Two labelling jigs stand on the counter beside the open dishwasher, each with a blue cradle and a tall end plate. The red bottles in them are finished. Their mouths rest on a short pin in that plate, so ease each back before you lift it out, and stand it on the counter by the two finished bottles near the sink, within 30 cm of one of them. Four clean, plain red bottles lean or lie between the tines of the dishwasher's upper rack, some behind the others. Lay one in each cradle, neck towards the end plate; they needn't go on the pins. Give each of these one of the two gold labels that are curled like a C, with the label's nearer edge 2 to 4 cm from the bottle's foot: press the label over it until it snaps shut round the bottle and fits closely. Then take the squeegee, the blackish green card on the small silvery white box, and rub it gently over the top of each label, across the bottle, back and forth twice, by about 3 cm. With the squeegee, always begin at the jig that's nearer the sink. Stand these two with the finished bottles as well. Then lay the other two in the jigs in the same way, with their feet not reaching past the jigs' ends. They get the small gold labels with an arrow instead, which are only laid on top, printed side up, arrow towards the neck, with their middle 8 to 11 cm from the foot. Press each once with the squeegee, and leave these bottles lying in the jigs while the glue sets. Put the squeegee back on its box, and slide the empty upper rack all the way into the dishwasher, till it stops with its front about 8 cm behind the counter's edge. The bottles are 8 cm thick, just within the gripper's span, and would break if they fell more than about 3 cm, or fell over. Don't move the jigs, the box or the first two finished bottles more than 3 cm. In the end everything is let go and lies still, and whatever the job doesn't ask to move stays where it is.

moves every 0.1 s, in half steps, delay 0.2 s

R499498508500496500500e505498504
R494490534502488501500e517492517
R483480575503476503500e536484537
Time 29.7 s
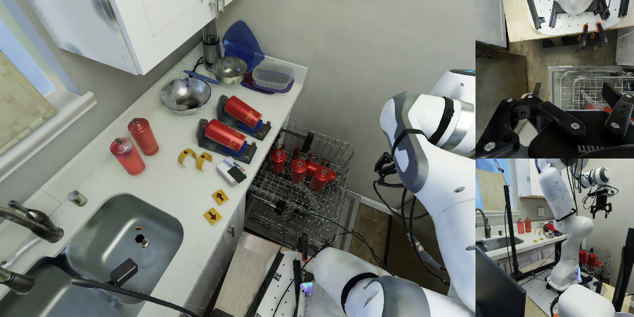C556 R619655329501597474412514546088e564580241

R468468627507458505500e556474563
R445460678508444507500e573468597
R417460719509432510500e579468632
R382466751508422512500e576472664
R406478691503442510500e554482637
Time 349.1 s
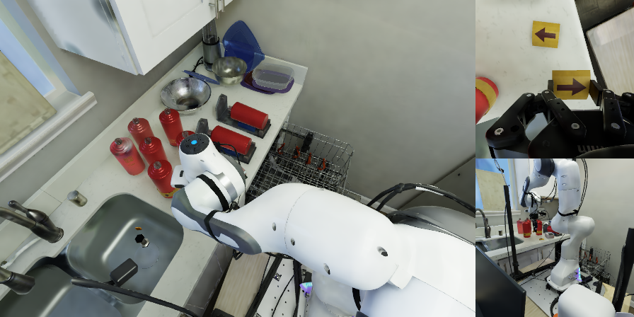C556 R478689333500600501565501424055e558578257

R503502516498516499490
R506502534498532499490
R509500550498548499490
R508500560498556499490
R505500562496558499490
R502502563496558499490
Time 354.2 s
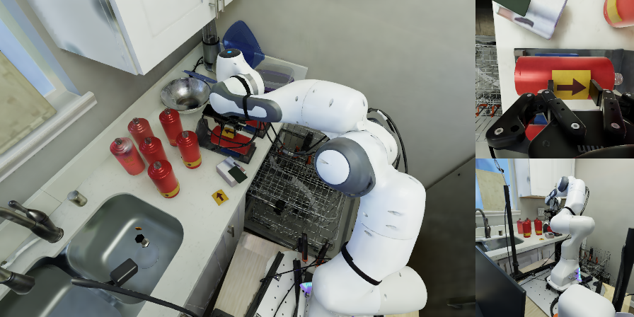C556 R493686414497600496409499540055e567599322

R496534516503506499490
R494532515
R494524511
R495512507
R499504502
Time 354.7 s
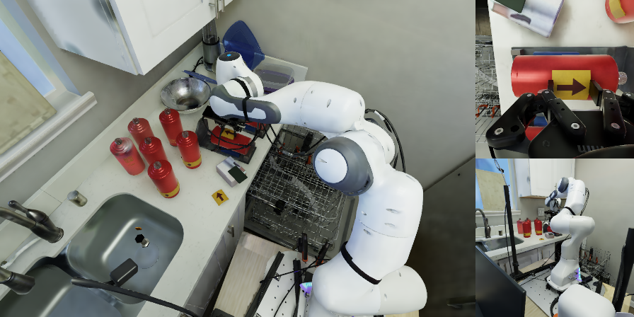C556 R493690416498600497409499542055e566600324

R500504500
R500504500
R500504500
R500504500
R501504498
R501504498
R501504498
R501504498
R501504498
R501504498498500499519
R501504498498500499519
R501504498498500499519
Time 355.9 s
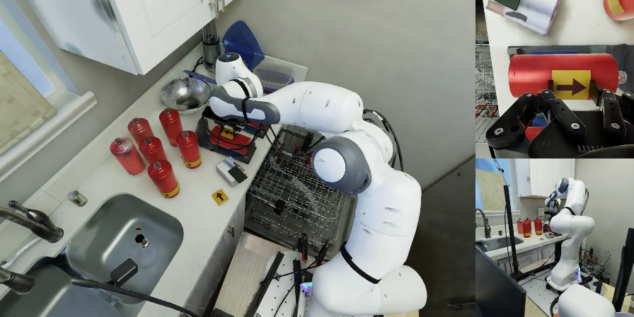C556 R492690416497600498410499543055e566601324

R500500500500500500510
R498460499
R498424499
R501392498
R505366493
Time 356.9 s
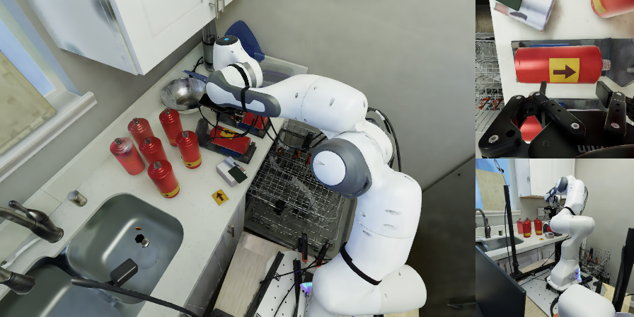C556 R492677419498600500410498544073e565600323

R506474483
R504478489
R505486493
R503494497
hold
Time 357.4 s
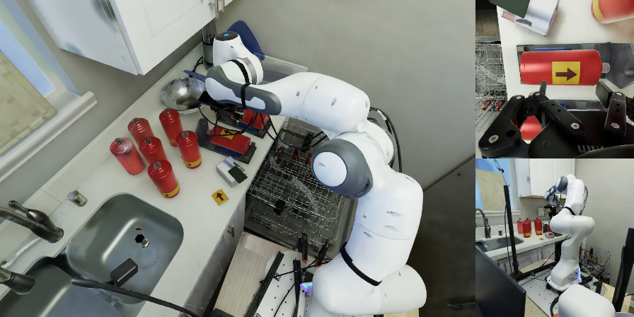C556 R492674416498600498410499544073e565599322

R504506501
R504506501
R502506501
R500506500
R498506499
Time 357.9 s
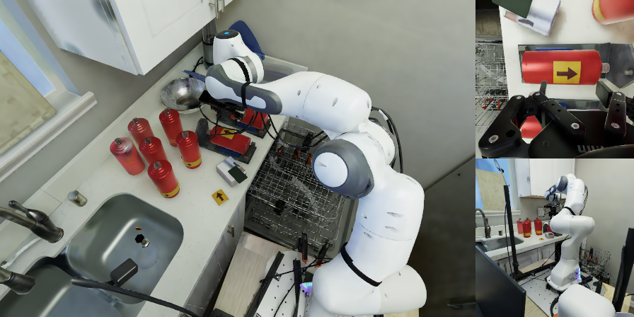C556 R492673416498600498410499543073e565598321

R498504499
R498504499
hold
hold
hold
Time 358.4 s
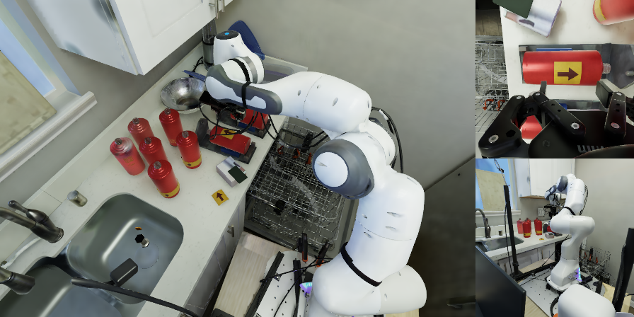C556 R493673416498600497410500543073e565598321

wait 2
R489498490501502498500e494496493
R467492451503506491500e477480470
R441480399507516481500e458458435
R423462344512526473500e444432392
R430440303519536466500e446414352
R455420287524544469500e466404327
R490412298527548474500e497408324
R518420330523546483500e522422342
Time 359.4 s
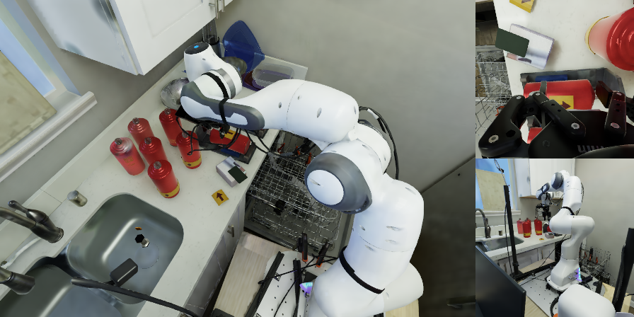C556 R477671395508600500414507551073e558593311

R536442381519536490500e531444381
R540468434510524495500e530466426
R535486470506516496500
R524498487503510499500
R513500494503508499500
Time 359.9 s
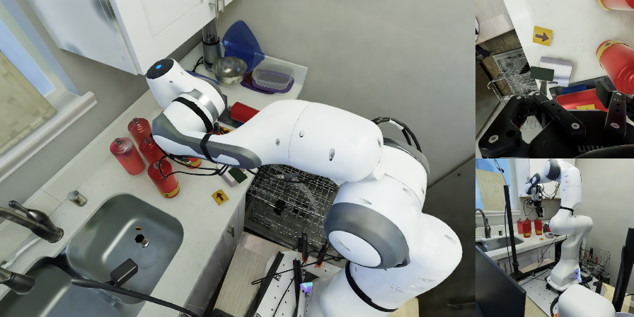C556 R475659369517598509427507568073e557582289

R505498493
R501494492
R498492493
R500492496
R501496498
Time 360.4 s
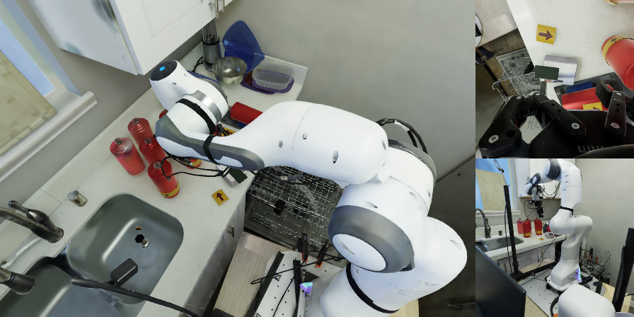C556 R477660369519598509429507570073e558581288

hold
hold
hold
hold
R497502503
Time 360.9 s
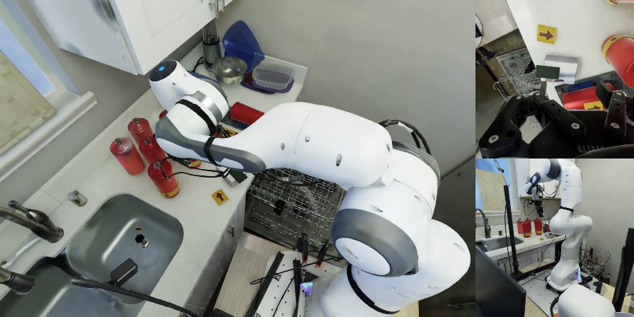C556 R478659368519598509430507571073e559580287

R497500503
R497500503
hold
R498518495e498500499
R496558477503508499500e498498493
R498612452506516500500e502496484
R507658424509522499500e505492474
R521680403511524500500e510490467
R537666401511522500500e515488465
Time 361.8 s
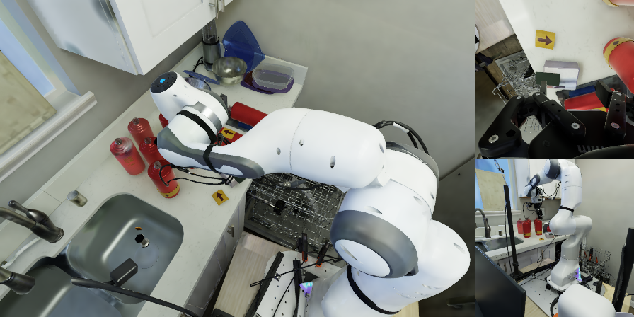C556 R476668365518598510433505574073e558580286

R542618420510516502500e519488466
R537558452508510501500e521488472
R528512481508504501500
R518488498506502500500
R509482503506500500500
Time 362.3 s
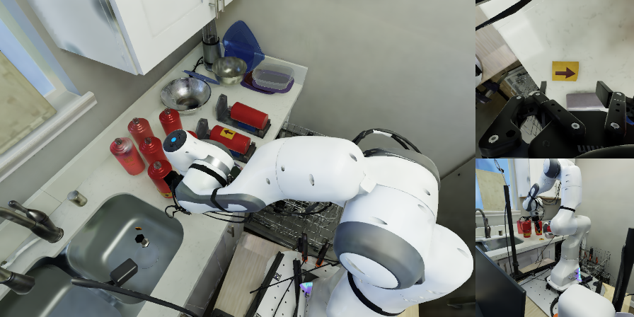C556 R479695350519598510442503581073e558580283

R505486504
R503492503
R504494501
hold
hold
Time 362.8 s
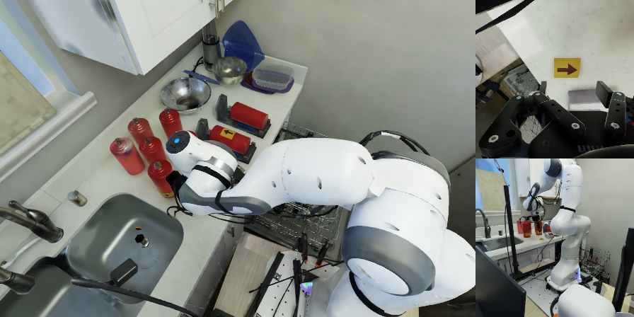C556 R481694350518598512443501582073e560579281

hold
hold
R502530505500500500494
R504558508500500500494
R505576510
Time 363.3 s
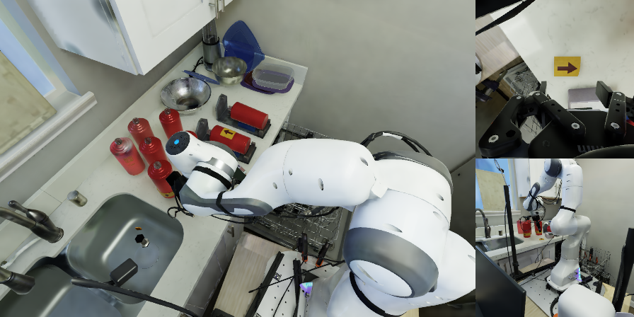C556 R481694350519597513443501582073e560579281

R503582510
R500576511
R498564512
R496548511
R496540511
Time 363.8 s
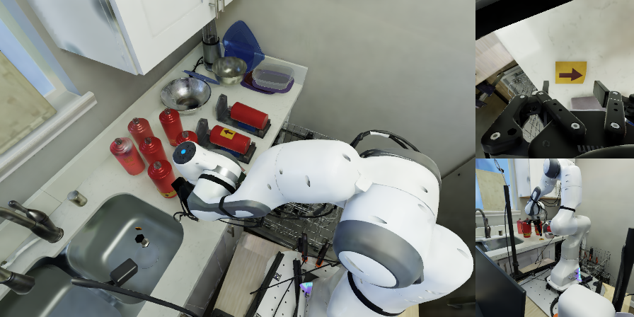C556 R483704350518597513442500582067e558580284

R496534511
R498532510
R498532510
R498532510
R498532510
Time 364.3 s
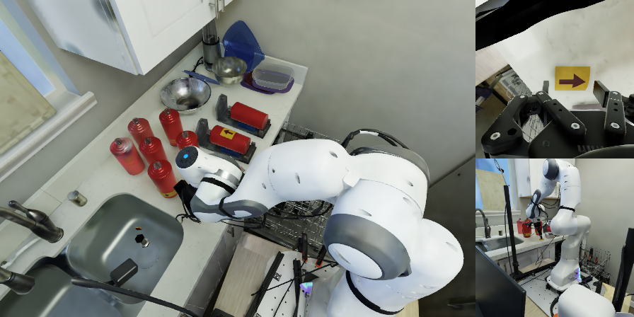C556 R483710351518597513442500582067e555581286

R498528510
R498522510
R497516509
R497512509
R495512507
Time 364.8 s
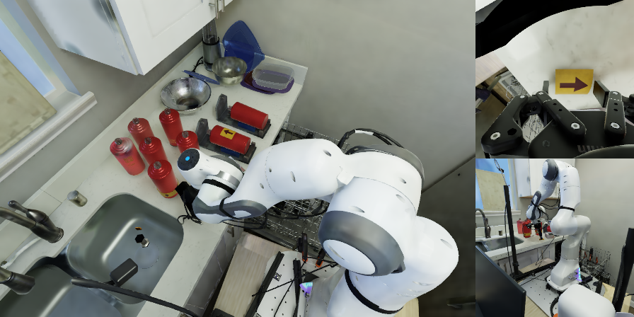C556 R484713351519597513442500582067e554582287

R495510507
R495508507
R493504506
R493500506
R493498502
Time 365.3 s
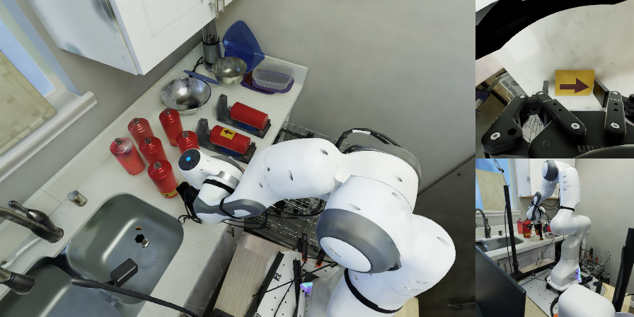C556 R484715352519597513442500582067e554582288

R496498500
hold
hold
R503498497
R505498498
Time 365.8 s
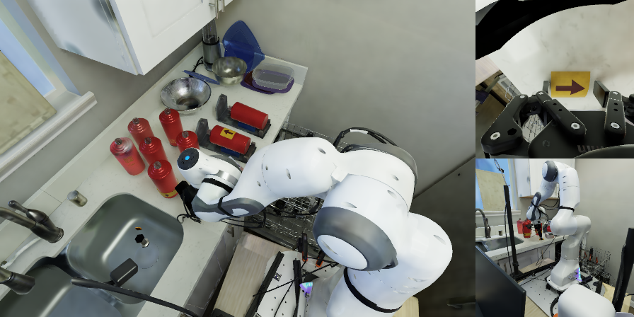C556 R483715353518597513442500582067e553583289

R505498498
R505498498
R505498498
R503498497
R503498497
R503498497499502497473
R503498497499502497473
R503498499500500500475
R500498500500500500485
R500498500500500500485
R500498500500500500485
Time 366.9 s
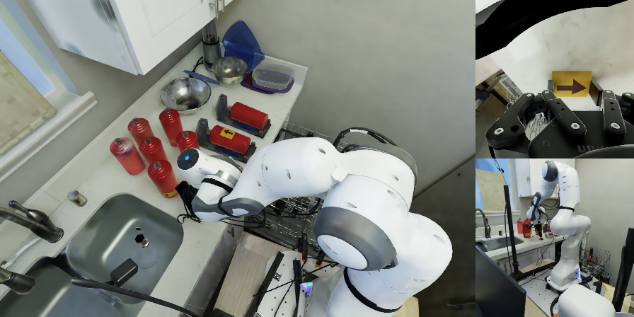C556 R484715352519597512443501582055e553583289

R500464500
R500432500
R498400499
R500382496
R501378492
R502380490
R502418490495496502490
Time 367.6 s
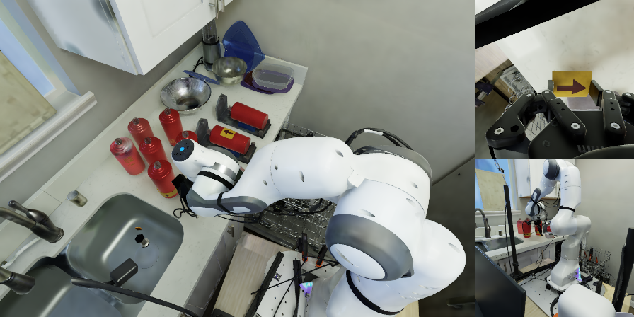C556 R483702354521597514444500583055e557581285

R500454489495496502490
R500486489495496502490
R497502490493496502490
R497506490493496502490
R497506490495496502490
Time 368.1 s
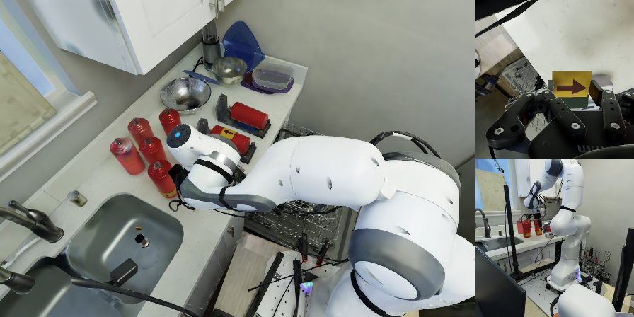C556 R484689354520597515445499583055e562578280

R498504495495496502490
R499504497
hold
hold
hold
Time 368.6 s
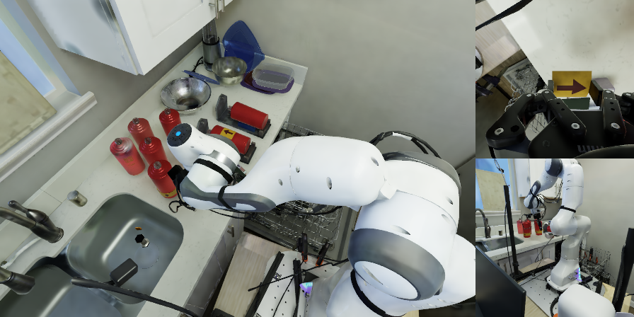C556 R483689352519597512443501582055e562578280

hold
hold
hold
hold
hold
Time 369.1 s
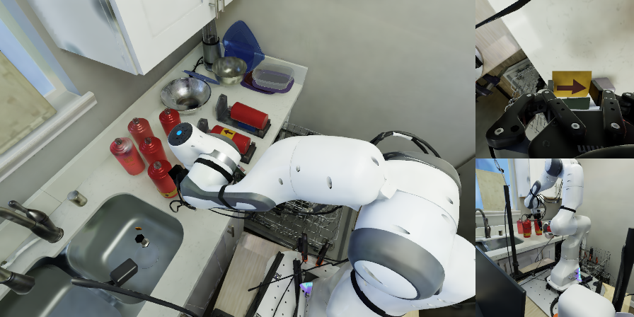C556 R484689353519597512443501582055e562578280

R503478533502490501490
R508456565502480501490
R510452593504474501490
R512456607504472500490
R512468611505472498490
R504482582505480498490
R501490584505478498490
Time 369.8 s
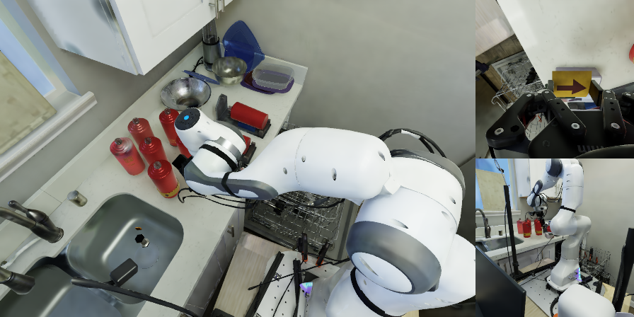C556 R486684363517598514433501575055e563578282

R501494590507476498490
R504490606507472498490
R504490593507478498490
R506492598508480496490
R507492601508480496490
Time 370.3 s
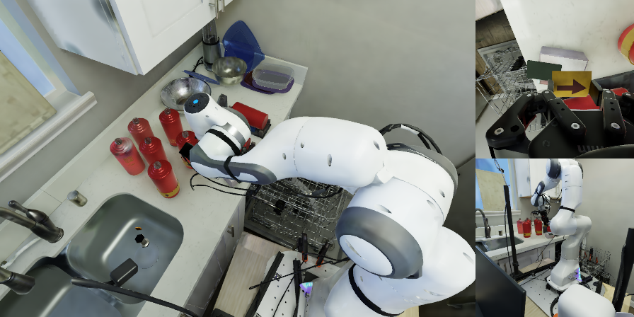C556 R488682375514598517424500566055e562579285

R509494608506478496490
R508494595505482498490
R509496597505484498490
R510498600504484500490
R512500607503484499490
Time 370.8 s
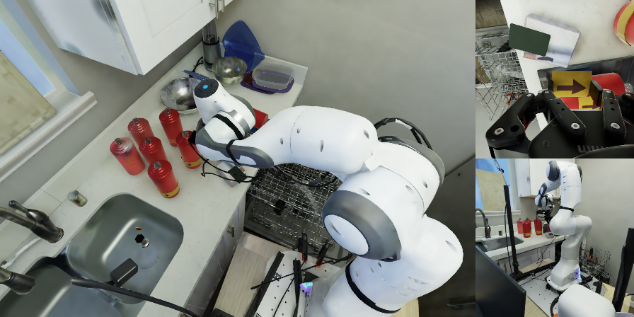C556 R492681391513597520417499556055e559582291

R509500591503488499490
R509504591502492501490
R510504593501492503490
R514506601499492502490
R511504585
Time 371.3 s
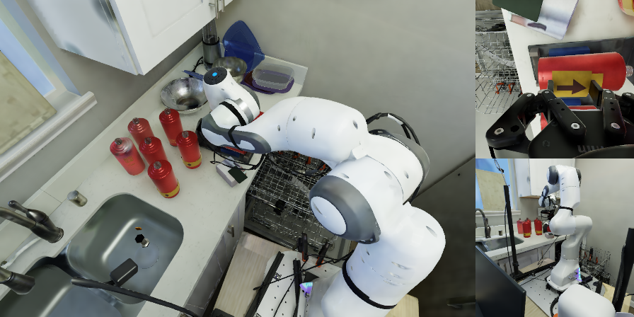C556 R497681405512597522413500549055e557585298

R512508588
R514510588
R520510597
R516508583497500501490
R522510585
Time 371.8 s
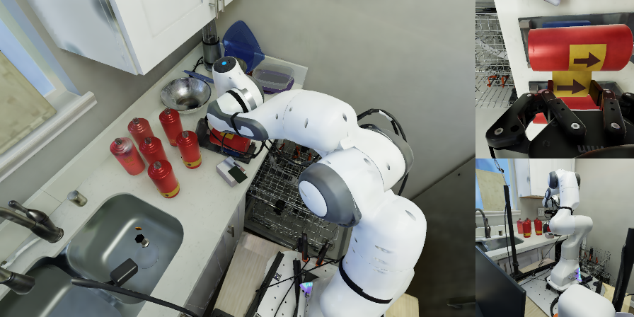C556 R501682419510597522411499546055e556589305

R524510586496502500490
R530512592494504498490
R524510579494504498490
R523512581494502498490
R520512578494502500490
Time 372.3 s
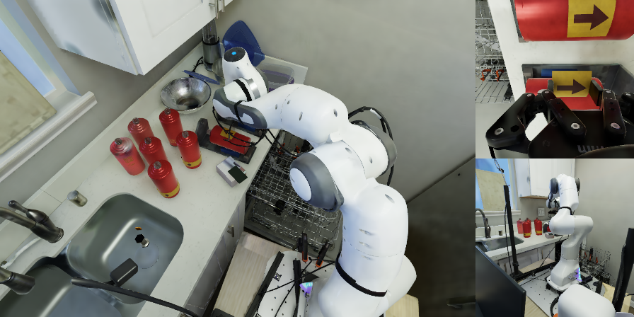C556 R507683435509597522412498547055e554597315

R519512575494502500490
R519510569
R516510559
R509508544
R505512532
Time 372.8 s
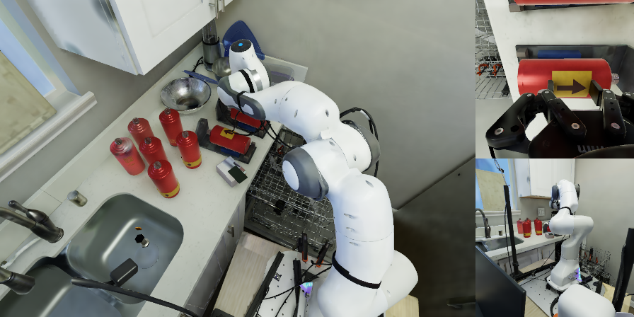C556 R512685448509598520412498547055e553606324

R504514525
R505516521
R506514517
R506516513
R504518508
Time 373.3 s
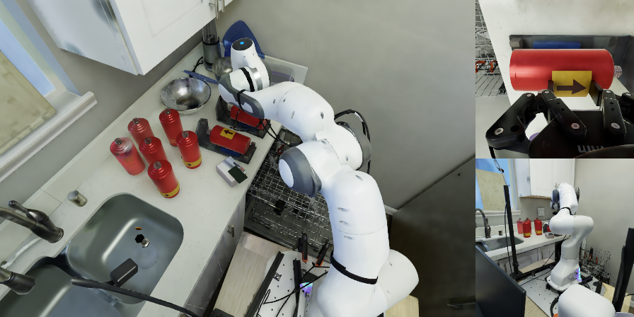C556 R513687453509598520412498547055e553611328

R503520503
R503516503
R503510503
R502506505
R502504505
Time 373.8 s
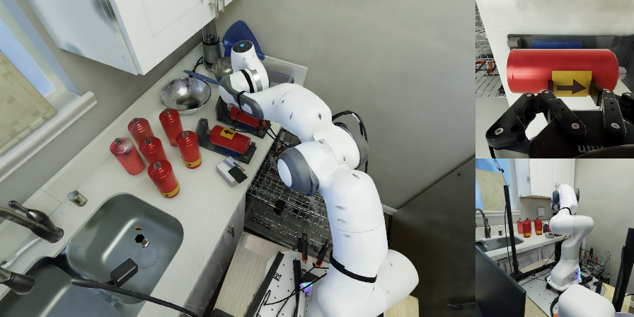C556 R514690453509598519412499547055e553613329

R502504505
R502504505
R501504503
R502504501
R500504500
R501504498
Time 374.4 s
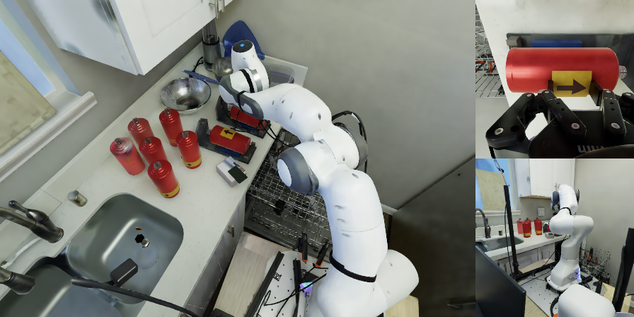C556 R514690454509598520412499547055e552613330

R501504498
R501504498
R501504498
R501504498
R501504498500502500519
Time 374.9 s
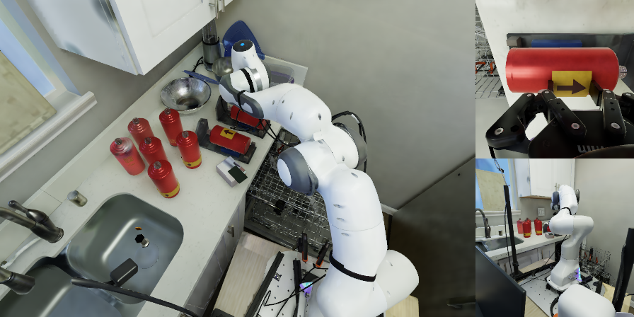C556 R514690454509598519412499548055e553614330

R501504498500502500519
R501504498500502500519
R500500500500502500510
R498460499
R498426499
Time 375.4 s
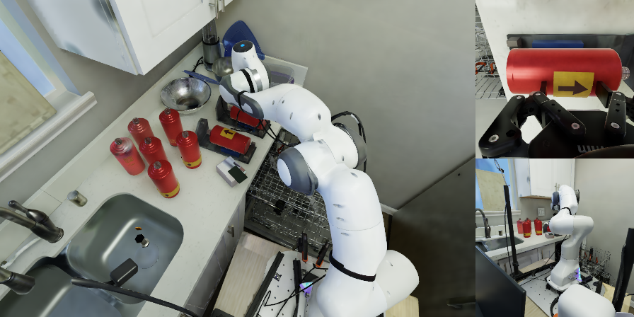C556 R514691454509598518412499548074e553614331

R498392499
R498370499
R499398497
R499432497
R499466497
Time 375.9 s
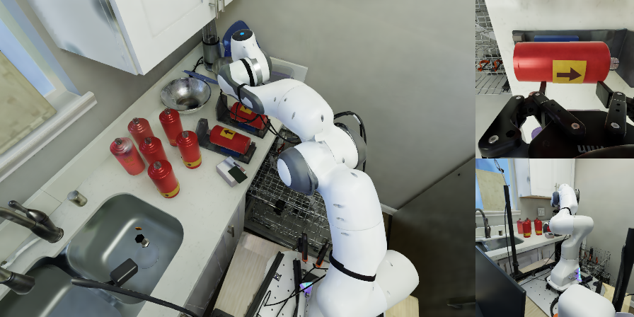C556 R514680454510598518413500549074e553614331

R500484496
R501488498
R501488498
R501488498
R501490498
R501492498
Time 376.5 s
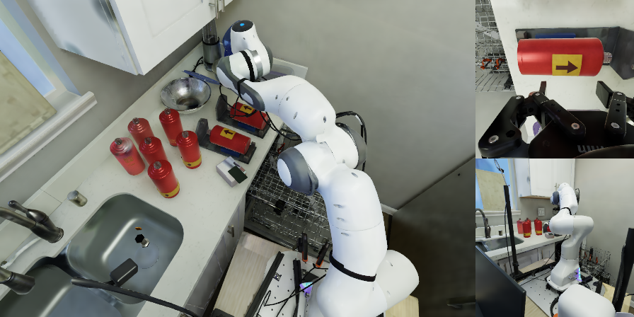C556 R514674454510598518413499549074e553614330

R501494498
R501496498
R499498497
hold
hold
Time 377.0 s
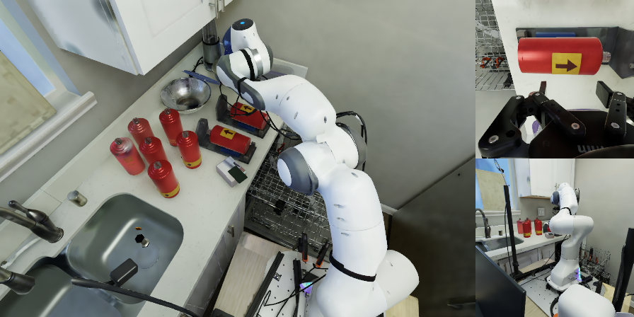C556 R514673454509598518413499548074e553614330

R498500495500498500500e501494496
R494496487498494499500e502484490
R486494474498486499500e501470479
R480490456496478499500e504452467
R472490436494470498500e506432449
R467488415494462498500e510414433
R464490397496454499500e513400418
R465492381496448499500e522390401
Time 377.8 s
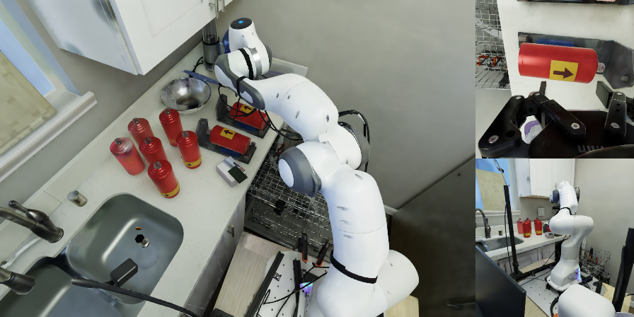C556 R511672451507598517408500540074e553612329

R470498361497444501500e529386387
R478504345497442501500e538386375
R488510329497440501500e547388366
R499518318498438499500e555396358
R506524310500438500500e562404355
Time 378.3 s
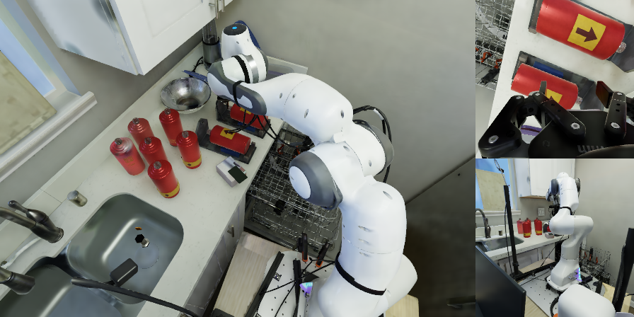C556 R502670429502599513400502504074e555596314

R516530308501438503500e567416352
R521536310503440503500e574428352
R530540315503444503500e576440358
R536542328505448504500e577452366
R539542344506454507500e575464378
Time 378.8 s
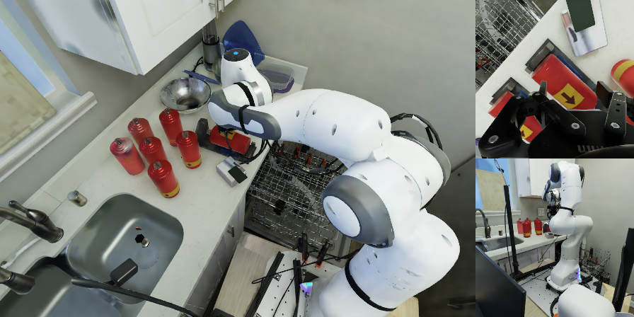C556 R500674397499600508406502465074e563582293

R535540364506458507500e570474392
R532534386508466507500e562482408
R526526414508472507500e551488425
R515516442508482507500e540494444
R507506469508490507500e527496463
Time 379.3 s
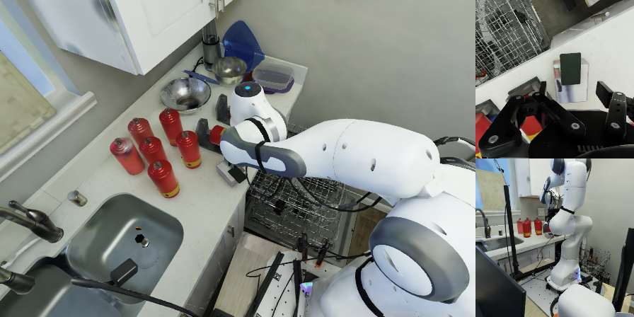C556 R506681371497600505420500441074e573576276

R500500489509496505500
R494496500509498505500
R492496505509498505500
R493496506509498505500
R493496506509500505500
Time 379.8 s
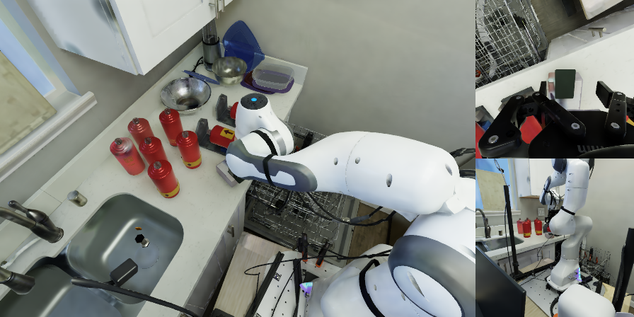C556 R509683365496600505423500436074e576575271

R496496505507500505500
R497496501
hold
hold
hold
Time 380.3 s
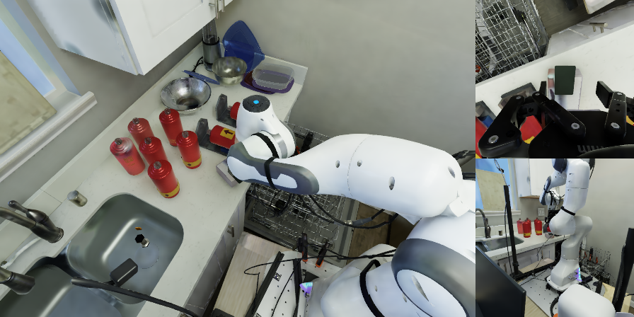C556 R508683365494599508424501435074e577575270

hold
hold
hold
hold
R499526504498500499492
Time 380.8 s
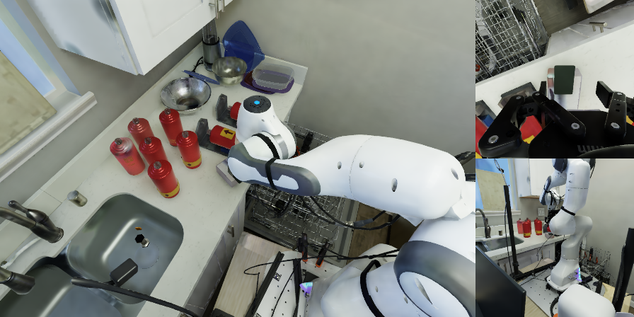C556 R508683365493599509424501435074e577575269

R498550506498500499492
R495574507498500499494
R493586508
R493570508
R493560508
